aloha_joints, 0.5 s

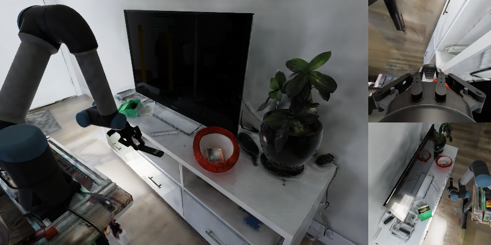R joints -174 -44 128 -166 -136 -81, 428 -2 249, -1 -73 -68, 100 -1 -1, 35. Camera -174 -625 882, 74 43 -53, 47 -88 -5
[-3.043, -0.776, 2.234, -2.906, -2.379, -1.409, 0.41]

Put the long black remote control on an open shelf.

[-2.992, -0.611, 2.144, -3.068, -2.278, -1.531, 0.00]
